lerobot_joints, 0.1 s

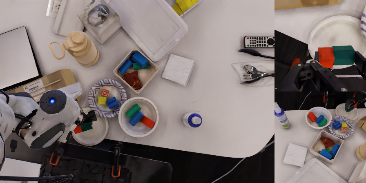R joints 37 36 -10 -153 63 172 115, 265 47 72, -20 -7 -98, 48 -88 -3, 67. Camera 338 -153 1177, 8 1 -100, 17 -98 0
{"j1.pos": 37.3, "j2.pos": 36.3, "j3.pos": -10.1, "j4.pos": -153.2, "j5.pos": 62.7, "j6.pos": 172.0, "j7.pos": 115.0, "grip.pos": 76}

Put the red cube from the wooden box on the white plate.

{"j1.pos": 32.8, "j2.pos": 40.6, "j3.pos": -5.7, "j4.pos": -150.1, "j5.pos": 67.1, "j6.pos": 176.9, "j7.pos": 111.0, "grip.pos": 31}
